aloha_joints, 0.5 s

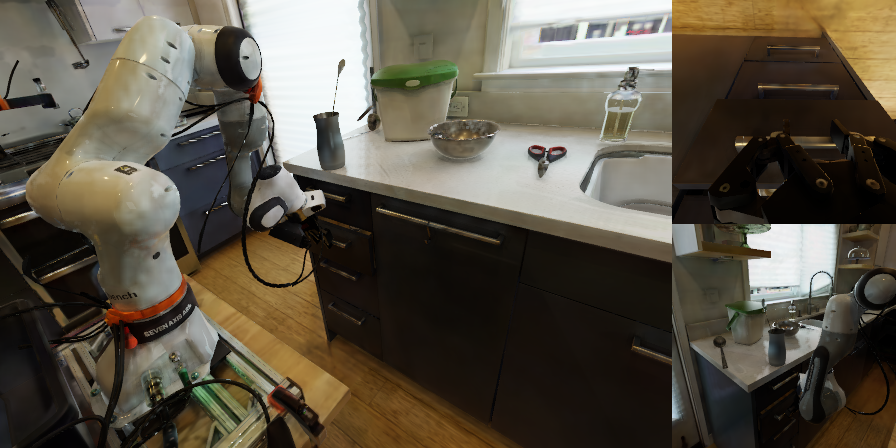R joints 15 47 8 -132 32 207 -13, 530 135 -237, 42 0 -91, 0 100 0, 52. Camera -89 -562 369, 61 61 -50, 65 -75 -13
[0.268, 0.818, 0.139, -2.309, 0.558, 3.616, -0.230, 0.59]

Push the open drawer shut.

[0.310, 0.878, 0.075, -2.193, 0.529, 3.582, -0.194, 0.58]
